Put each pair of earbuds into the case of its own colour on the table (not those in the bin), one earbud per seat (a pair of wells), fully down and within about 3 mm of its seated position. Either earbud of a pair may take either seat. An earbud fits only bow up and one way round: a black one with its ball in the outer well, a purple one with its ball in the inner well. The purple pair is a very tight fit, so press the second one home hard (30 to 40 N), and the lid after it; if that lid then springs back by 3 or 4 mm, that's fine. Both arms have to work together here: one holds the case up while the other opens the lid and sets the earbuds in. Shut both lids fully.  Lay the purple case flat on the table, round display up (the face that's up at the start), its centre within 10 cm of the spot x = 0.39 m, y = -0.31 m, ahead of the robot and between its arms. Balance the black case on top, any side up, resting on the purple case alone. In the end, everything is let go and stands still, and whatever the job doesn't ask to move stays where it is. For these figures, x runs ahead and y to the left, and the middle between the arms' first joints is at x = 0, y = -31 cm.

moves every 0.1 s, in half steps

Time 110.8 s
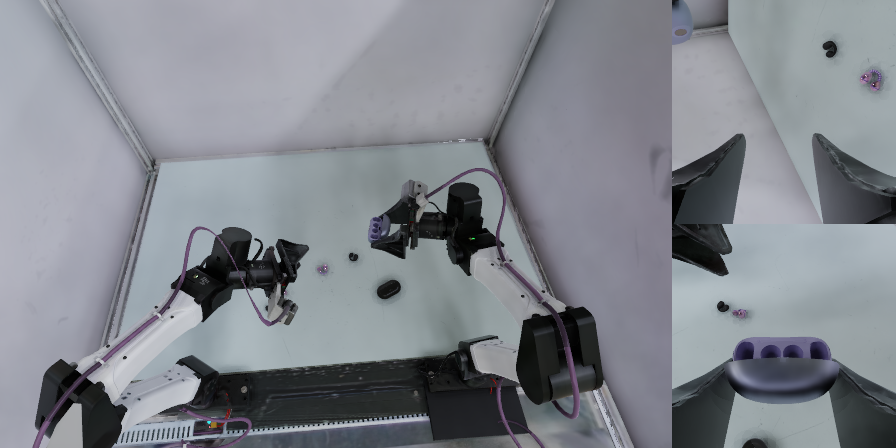C557 R517682366403514519519501598064 L478692354581551529456585471049

L494578526485488561500
L492578523485490561500
L492574521485492561500
L492574519485492561500
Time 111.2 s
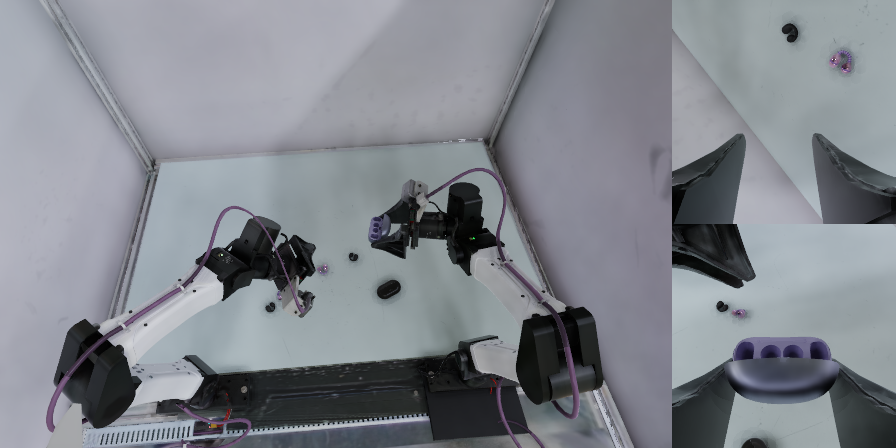C557 R517682366403514519520501598064 L480700359564571529438570464049

L491572515485496563500
L491572515485498563500
L487572513485500563500
L485574511485502563500
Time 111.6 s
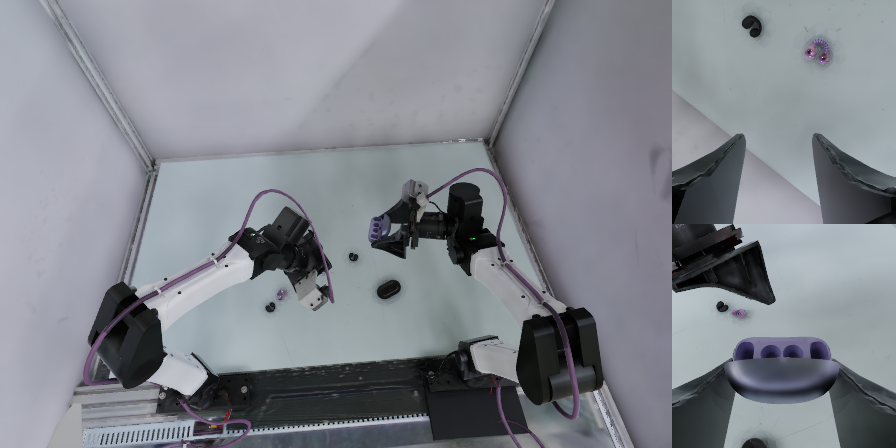C557 R517682366403514519520501598064 L482707364543586526423550460049

L487576507485504563500
L489574507485506563500
L497576508485510559500
L500578506485512555500
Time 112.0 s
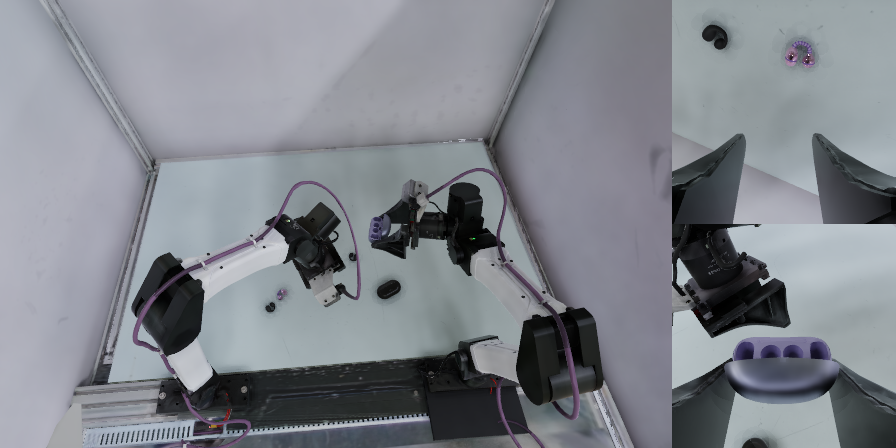C557 R517682366403514519520501598064 L485715368521595521413529459049

L498580502484512551500
L494576496484512545500
L491568493487512539500
L485554487487510533500
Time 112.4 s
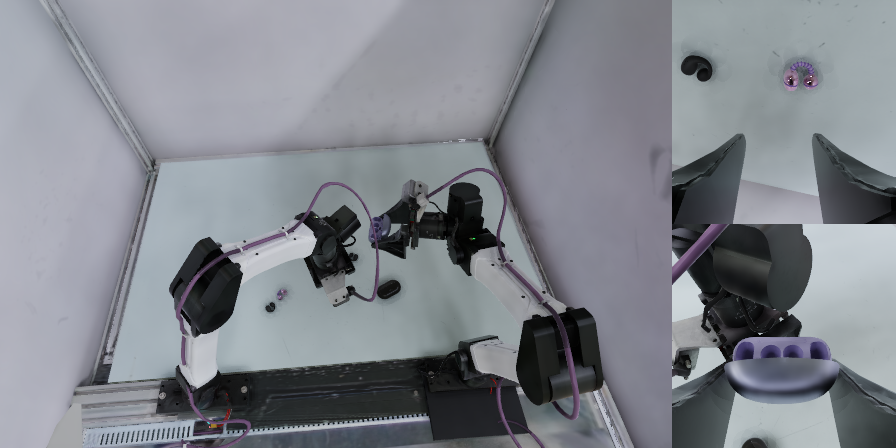C557 R517682366403514519520501598064 L488724371507598517409514461049

L481546484490510527500
L481542484490508523500
L481540482490508521500
L483542483490508519500
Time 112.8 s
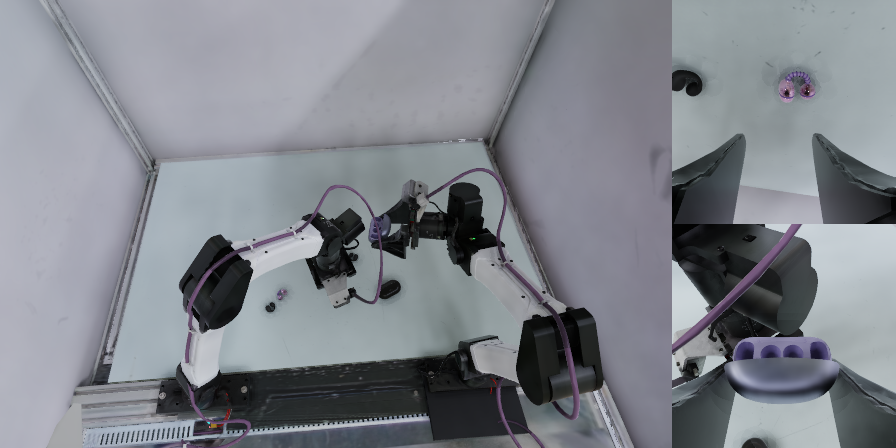C557 R517682366403514519520501598064 L488727372503599516408508462049

L483542483490508519500
L485540483491508517500
L485540483491508517500
L487536485491508515500
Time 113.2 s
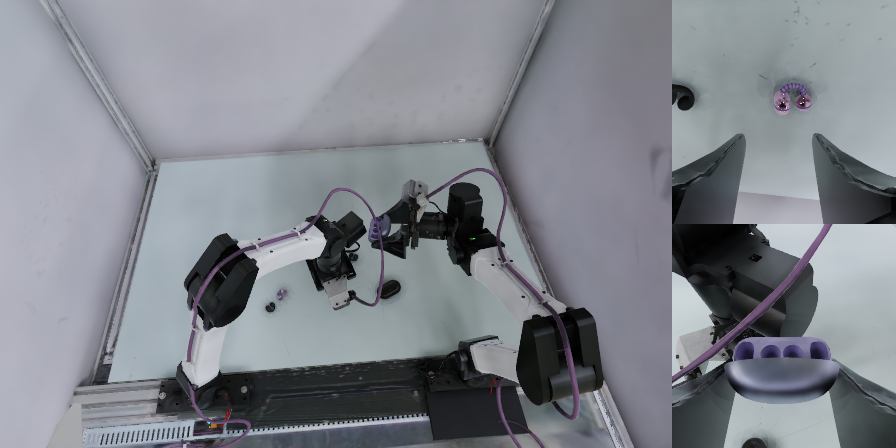C557 R517682366403514519520501598064 L488730371500599515408505462049

L487530485493508515500
L487524485493508513500
L489520485493506511500
L489520485493506511500
L489520485493506511500
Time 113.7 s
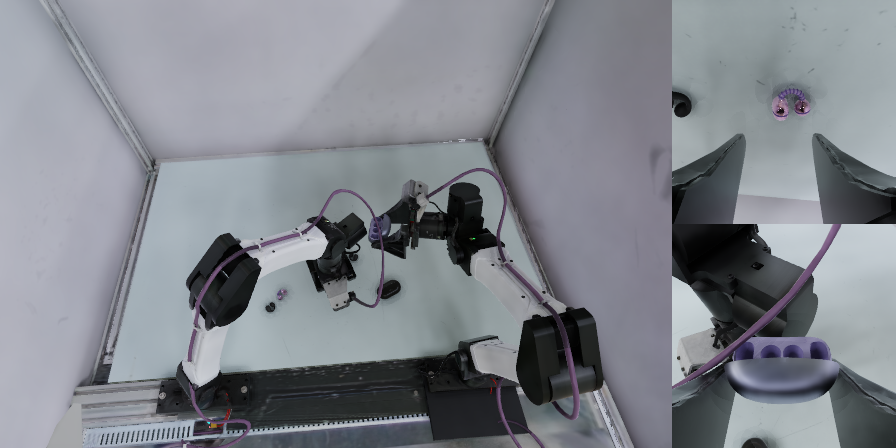C557 R517682366403514519519501598064 L488731371498599514407504463049

L489518487493506511500
L489514489495504510500
L491506491496502506500
L494500496
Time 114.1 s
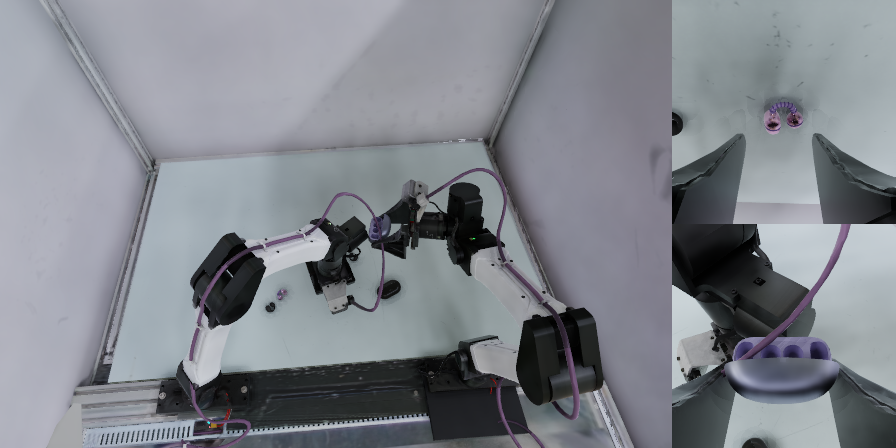C557 R517682366403514519519501598064 L487733370495599512406499465049

L496500498
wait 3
L500508498
L500514494500502500500
L500518494
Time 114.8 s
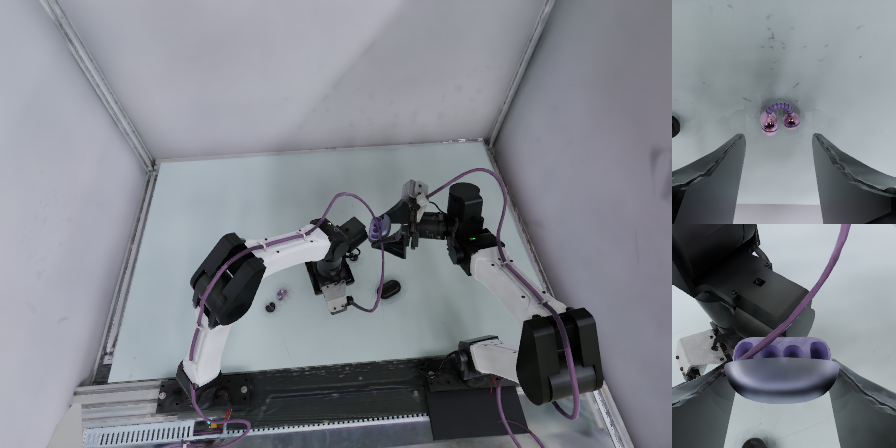C557 R517682366403514519519501598064 L486734369494599511406498465049

L500524494
L499530492
L499532492
L498532494
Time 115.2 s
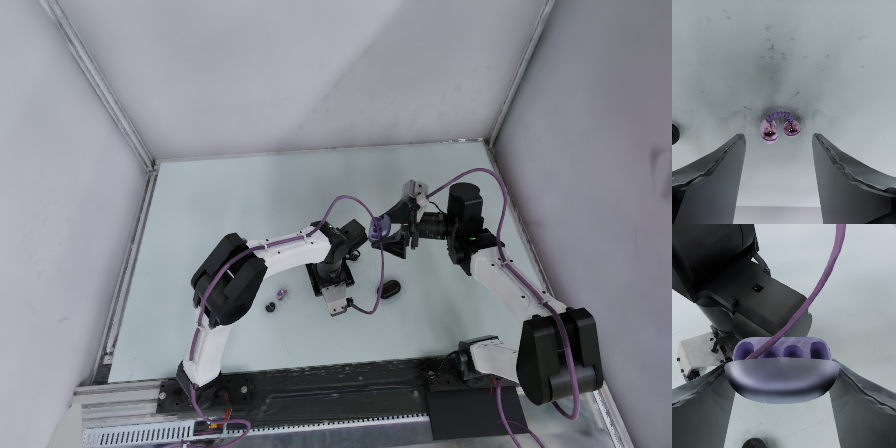C557 R517682366403514519519501598064 L486735369494599512406499466049

L498530496
L498524496
L498520496
L498518494
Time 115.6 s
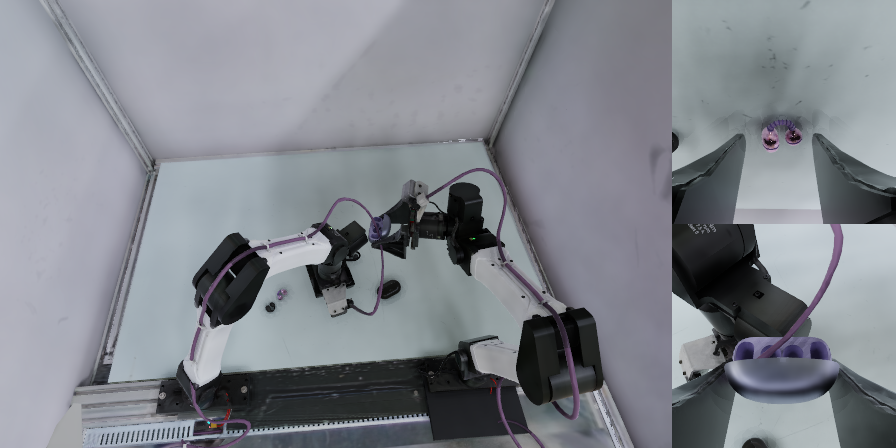C557 R517682366403514519519501598064 L487737369495599512406499466049

L497516494
L497518494
L497516494
L497514494
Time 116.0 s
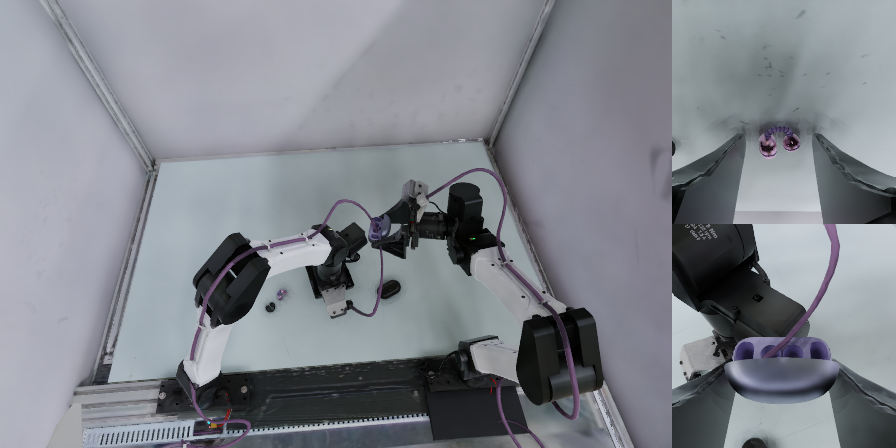C557 R517682366403514519519501598064 L486738369494599511406498466049

L500508498
hold
hold
hold
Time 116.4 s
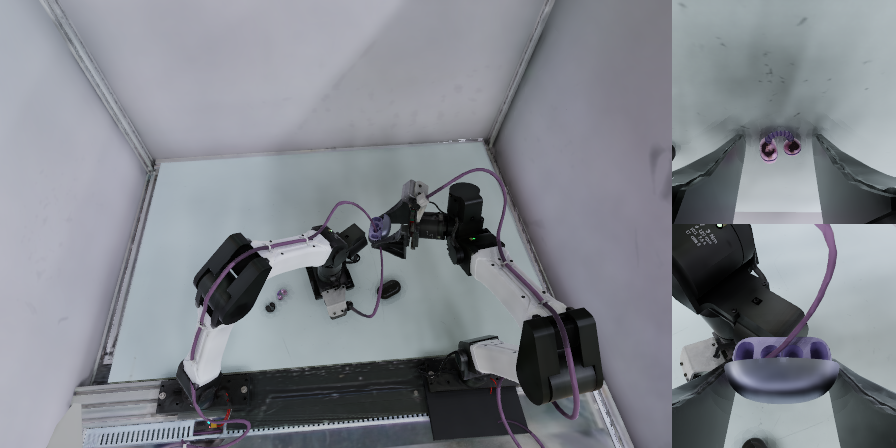C557 R517682366403514519519501598064 L486739369494599512406499466049

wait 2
L498500498500500500494
L498502498500500500494
L498502498500500500488
L494500496498500500488
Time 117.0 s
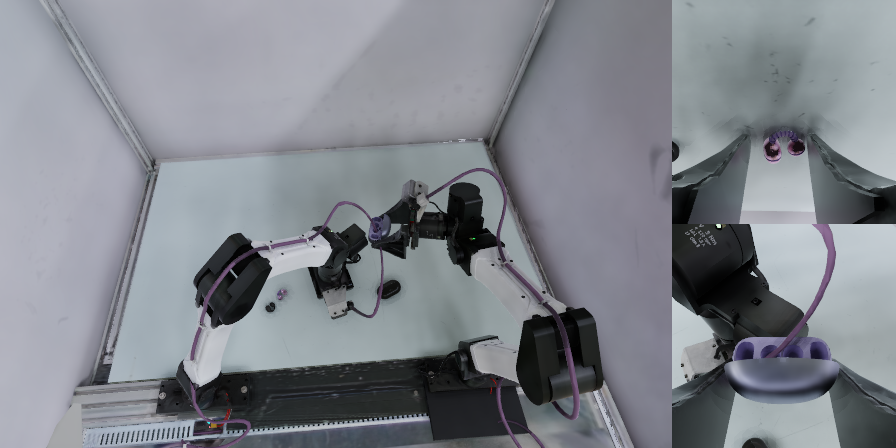C557 R517682366403514519519501598064 L487739369495599513406500467039

L494500496498500502488
L494500496498500502488
L492500495498500502488
L494500496498500502488
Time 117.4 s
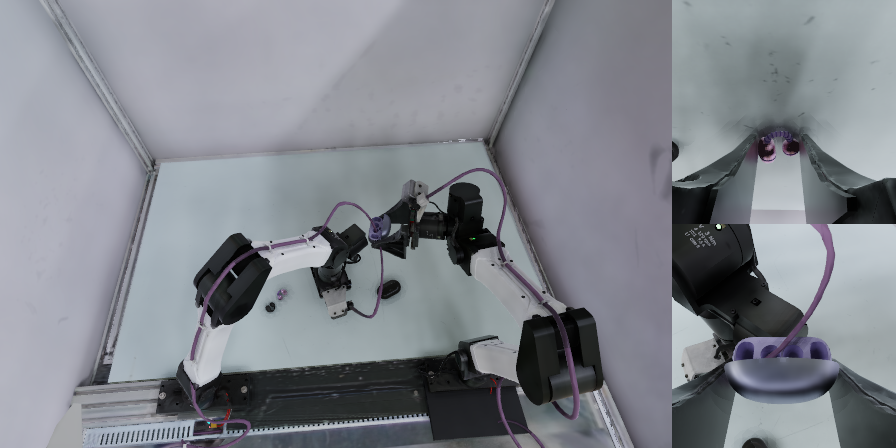C557 R517682366403514519519501598064 L487739369495599513406500467030

L494500496498500502494
L494500496498500502494
L494500496498500502494
L494500496498500502504
L495500494
L497500494
L497500494
L496500496
L496500496
L496500496
L496500496
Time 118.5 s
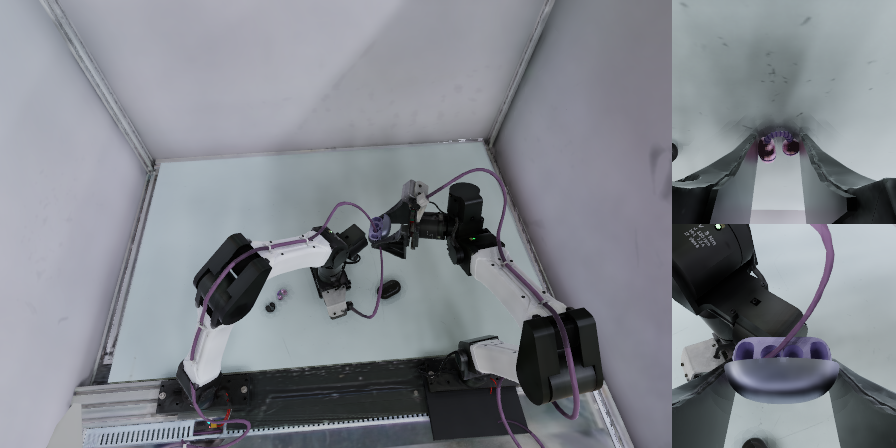C557 R517682366403514519519501598064 L487739369495599513406499467030

L496500498
hold
hold
hold
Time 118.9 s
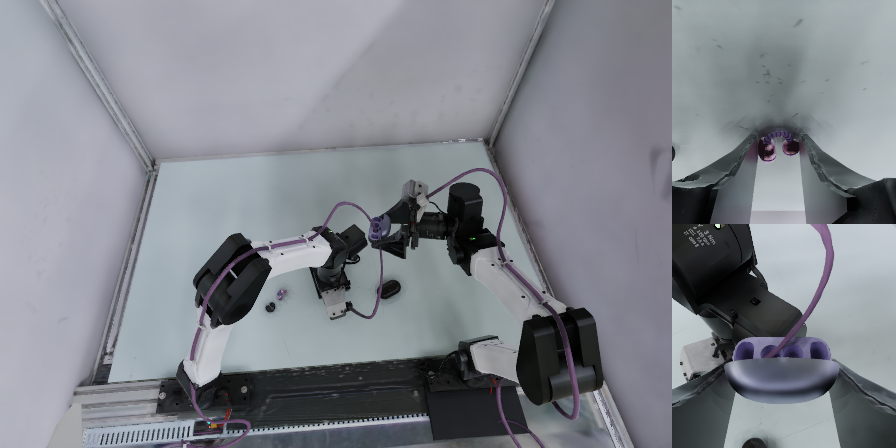C557 R517682366403514519519501598064 L486739368494599512406498467030

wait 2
L502484498
L502470496498498498500
L512452499499490484500
L527436508505480466500
L539424519512472453500
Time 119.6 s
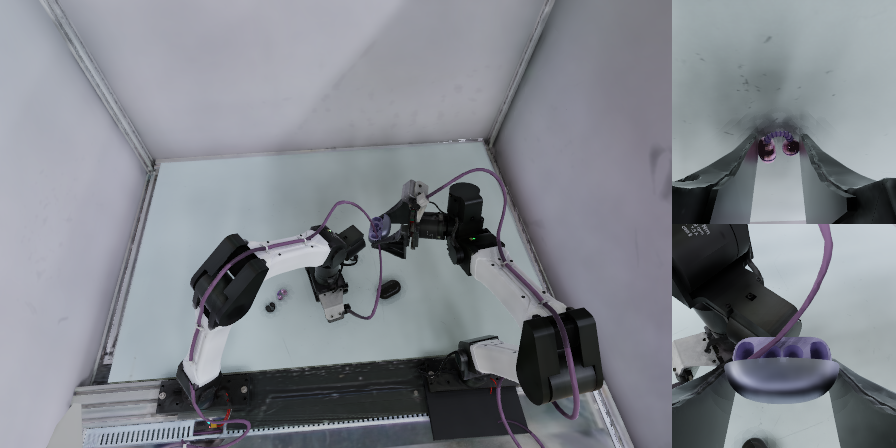C557 R517682366403514519519501598064 L484737364494600506407497464030

L544414530517464443500
L543416538519460439500
L543420542517458437500
L543424540517458437500
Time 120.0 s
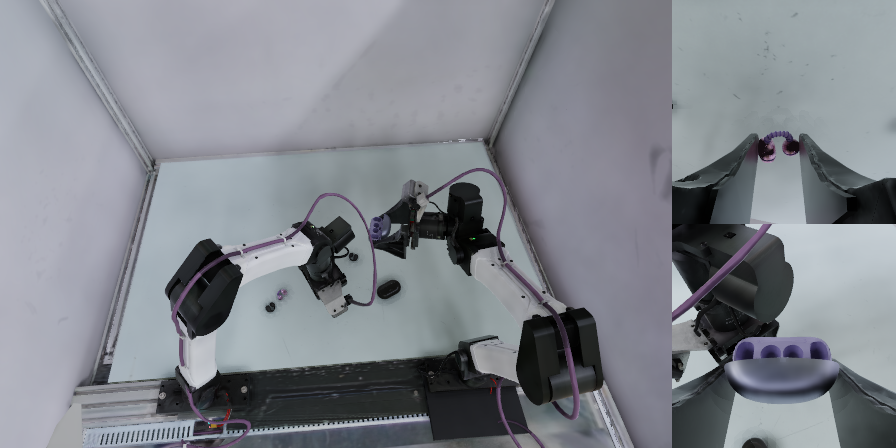C557 R517682366403514519519501598064 L484730363511599507415513448030

L545420540515458435500
L547418540515458433500
L549414540513458433500
L549412542514460431500
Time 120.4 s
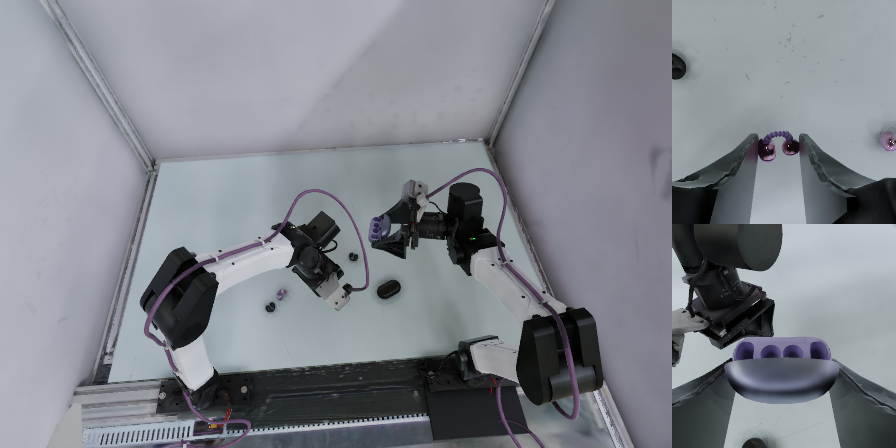C557 R517682366403514519519501598064 L484724362529595510431527433030

L549412542512462431500
L547410542510464431500
L547406542510466429500
L547402540510468427500
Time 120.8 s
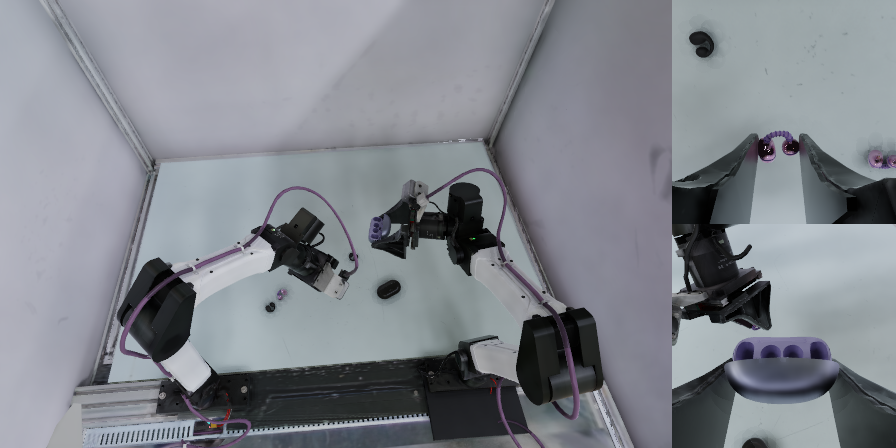C557 R517682366403514519519501598064 L484719361546588513452537421030

L545400538508470426500
L545394538508474424500
L545392540508476424500
R481500484500492500490 L541390535506480424500
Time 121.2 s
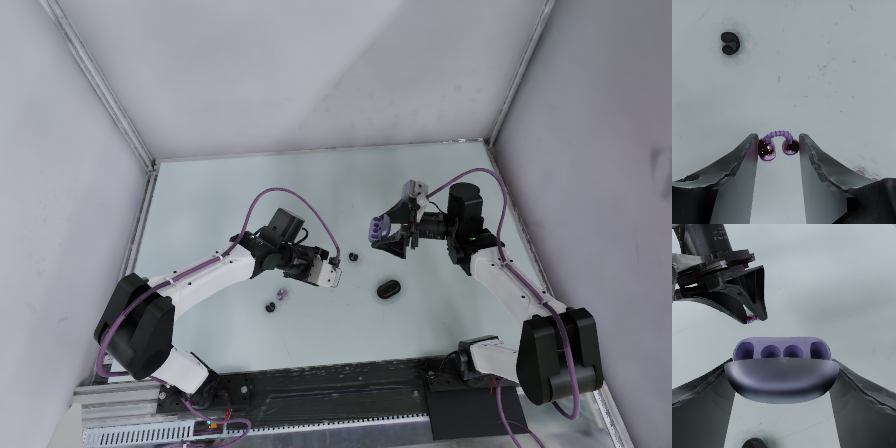C557 R517682366403514519519501598064 L484714360564575516474541412030

R465500467500484500490 L541386533506482424500
R450500452500476500490 L540380531506486424500
R441500441500472500490 L536376529506490424500
R443500439500472500490 L532374527506494424500
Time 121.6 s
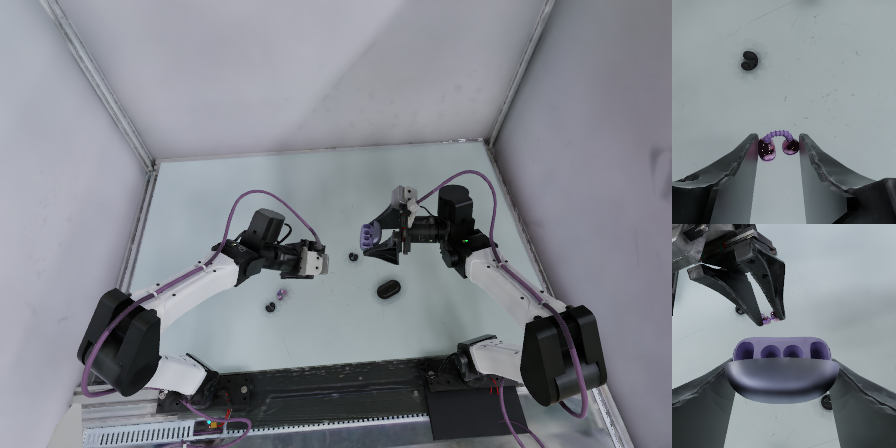C557 R510682360401514509509501600064 L484708359579558518494537407030

R447500437500472500490 L528370524506498424500
R449500438500472500490 L525368518506502426500
R451500436500472500490 L521366514506506428500
R464500453500480500490 L513364509506512430500
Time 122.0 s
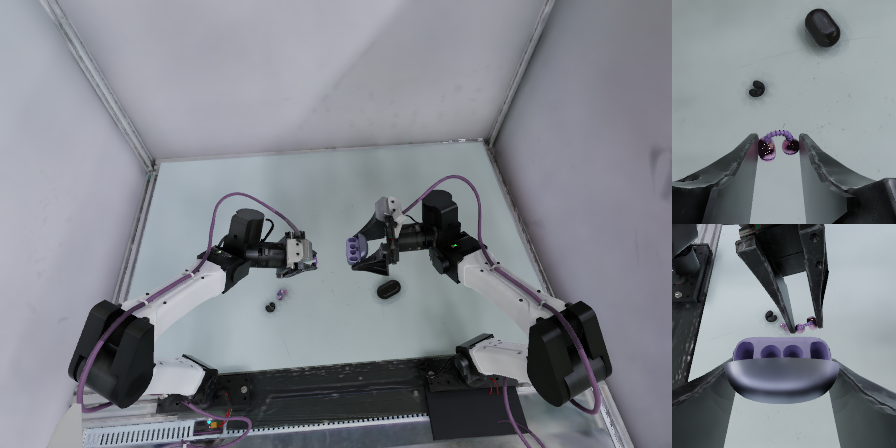C557 R503682351401514495496501600064 L484701358591537517508527404030

R480500472500488500490 L510362503508516432500
R491500489 L502362496509522437500
R495500494 L499362490511526441500
R495500494 L493356483514532447500
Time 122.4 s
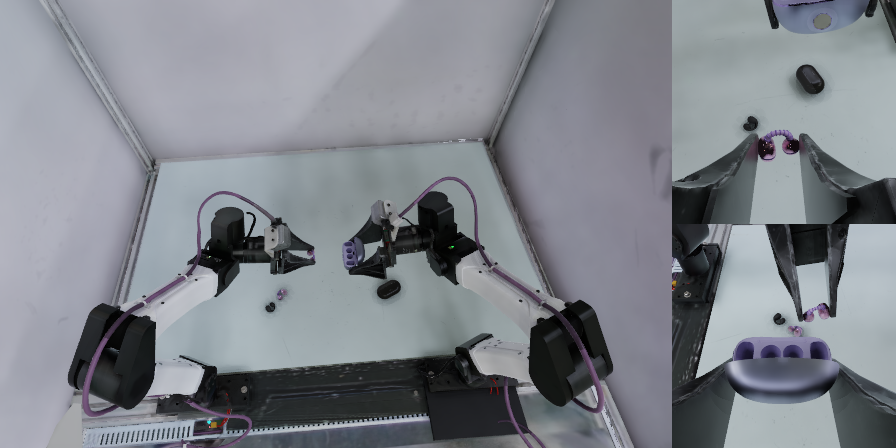C557 R502682349401514493493501600064 L483691357598514511509514401030

R495500494 L490356479518534453500
R495500494 L486358473527536462500
R495500494 L485364467534536471500
R496500496 L486388471536528479500
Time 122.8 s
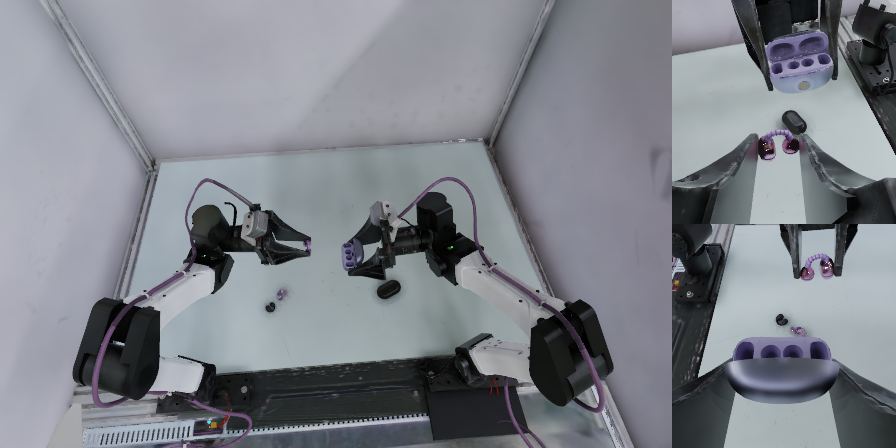C557 R501682348401514492492501600064 L481677354600496496497513401030

L492414479517518485500
L493434489499512492500
L496452502482504495500
L499462512474500498500
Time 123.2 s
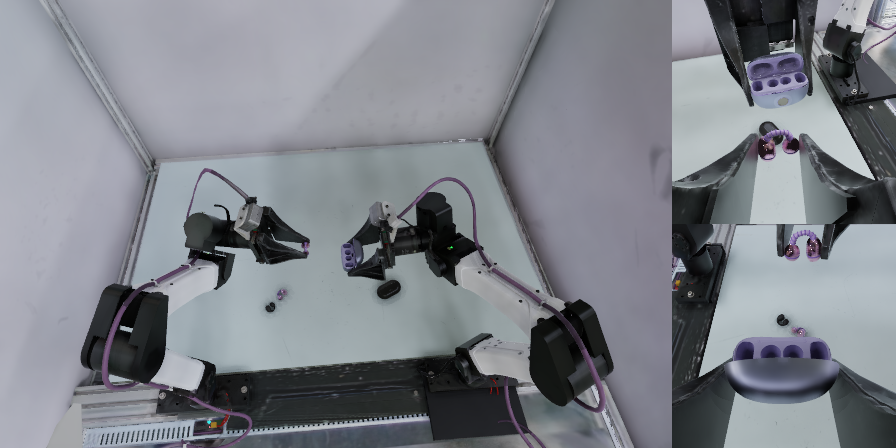C557 R501682348401514492492501600064 L481674351599494488489502401030

L503470518470498500500
L504474522466496499500
L506476527462494499500
L508480529460494499500
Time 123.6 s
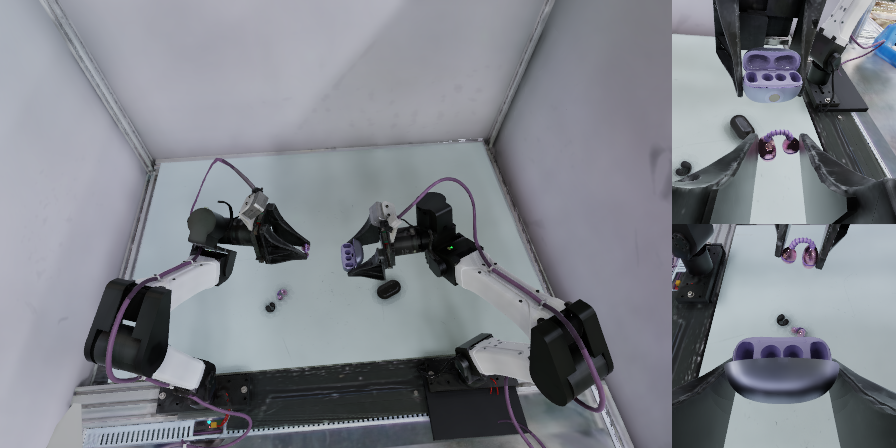C557 R501682348401514492492501600064 L481675351599495489488476404030

L514462529474492496500
L520444530491490493500
L524426524519490488500
L529412516546490482500
